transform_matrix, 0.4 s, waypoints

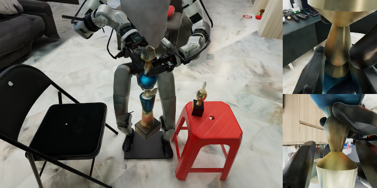R 296 7 480, 65 56 -52, -65 76 1, 49. L 297 10 439, 35 -91 -22, -93 -36 -1, 29. Camera 803 -11 798, -73 -1 -68, 0 100 -1
right matrix: -0.397 -0.653 0.645 0.296 -0.333 0.758 0.561 0.007 -0.855 0.008 -0.518 0.480; gripper: 0.049
left matrix: 0.071 -0.933 0.354 0.297 -0.207 -0.361 -0.909 0.010 0.976 -0.008 -0.219 0.439; gripper: 0.029

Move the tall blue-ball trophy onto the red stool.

right matrix: -0.396 -0.652 0.647 0.296 -0.330 0.758 0.562 0.007 -0.857 0.009 -0.515 0.480; gripper: 0.068
left matrix: 0.073 -0.936 0.343 0.296 -0.202 -0.351 -0.914 0.009 0.977 -0.002 -0.215 0.439; gripper: 0.000
